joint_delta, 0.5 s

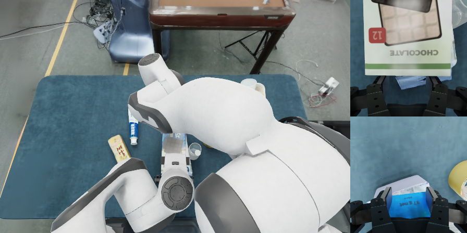R joints 21 20 4 -118 -8 121 -11, 474 -47 120, -22 -21 -95, -3 -97 22, 46. L joints -18 -14 -40 -165 3 158 -102, 233 -39 124, 19 3 -98, -5 -100 -4, 50. Camera 164 -47 875, 40 -1 -92, -3 -100 0

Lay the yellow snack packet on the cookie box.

R465492490538509484457532 L432427547503389408511501
